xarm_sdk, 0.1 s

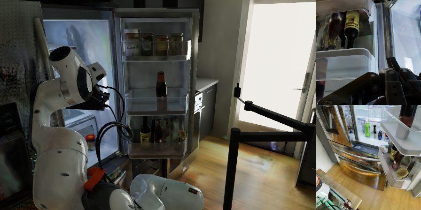R 412 -39 458, 37 -60 -71, 84 54 -1, 0. Camera -406 456 789, 65 -68 -34, -72 -69 0
arm.set_servo_cartesian([411.6, -39.3, 457.8, -179.5, 44.7, 122.7])
arm.set_gripper_position(0)

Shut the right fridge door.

arm.set_servo_cartesian([397.4, -60.6, 459.4, -178.5, 44.3, 128.5])
arm.set_gripper_position(146)
